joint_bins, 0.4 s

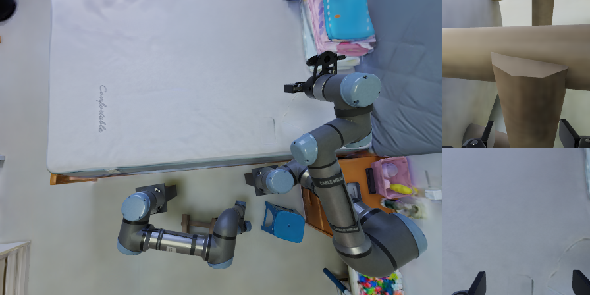R joints -73 -54 -111 -78 81 16, 375 -407 941, 48 -2 -88, -2 -100 1, 88. L joints 161 -180 -72 -75 72 185, -327 46 85, -3 86 -52, 96 -12 -25, 70. Camera 95 -31 1598, 13 -6 -99, -16 -99 4

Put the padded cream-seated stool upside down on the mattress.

128 128 128 128 128 128 255 128 127 130 126 128 129 87
